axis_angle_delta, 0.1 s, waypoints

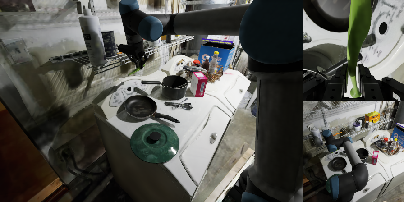R 691 99 278, 24 -28 -93, 87 48 8, 14. Camera 84 481 537, 65 -50 -57, -61 -79 1

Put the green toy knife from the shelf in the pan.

position: -1.0 1.0 -11.6; rotation: 0.36 0.30 -0.88 1.9; gripper: 0.0
